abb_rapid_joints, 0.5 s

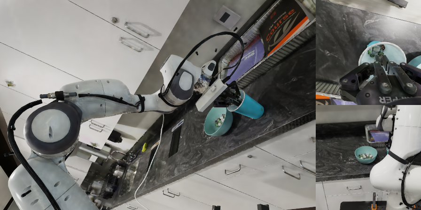R joints -10 28 3 -118 -2 146 -23, 589 -71 95, 0 1 -100, -28 96 1, 15. Camera 73 -539 541, 57 80 -21, 24 -40 -88
MoveAbsJ [-10.4,28.2,3.4,-117.6,-1.8,145.8,-23.4], vmax, fine, tool0;
g_MoveTo 15.3;

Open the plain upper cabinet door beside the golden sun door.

MoveAbsJ [-10.6,27.9,3.4,-118.4,-1.8,146.8,-23.6], vmax, fine, tool0;
g_MoveTo 30.3;
